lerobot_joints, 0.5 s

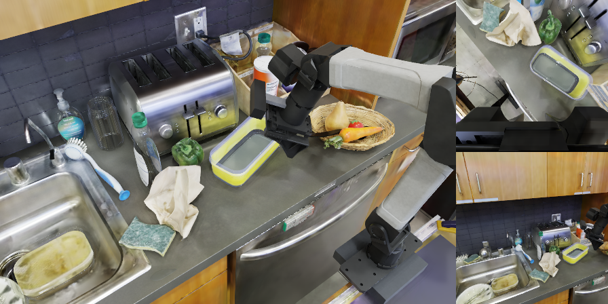R joints 7 83 70 -60 -10 -45, 281 33 164, 27 21 -94, 79 -61 9, 47. Camera -169 530 799, 58 -41 -71, -58 -82 0
{"j1.pos": 6.9, "j2.pos": 82.8, "j3.pos": 69.9, "j4.pos": -59.9, "j5.pos": -10.0, "j6.pos": -44.8, "grip.pos": 63}

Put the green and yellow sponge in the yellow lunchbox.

{"j1.pos": 36.6, "j2.pos": 94.8, "j3.pos": 82.1, "j4.pos": -51.3, "j5.pos": -1.1, "j6.pos": -2.6, "grip.pos": 65}
